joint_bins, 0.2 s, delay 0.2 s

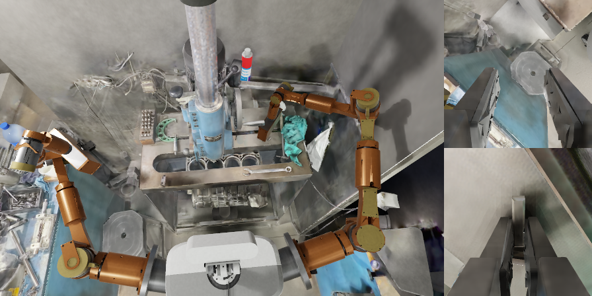R joints 11 61 -19 -70 113 72 -4, 568 -271 14, -1 0 -100, 79 -61 -1, 4. L joints -5 53 -74 -114 -119 146 -59, 355 444 304, 27 1 -96, -68 -71 -20, 23. Camera -84 -1 1084, 49 -3 -87, -8 -100 -1

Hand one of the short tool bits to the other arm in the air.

139 122 123 108 120 121 146 0 128 128 128 128 128 128 128 69
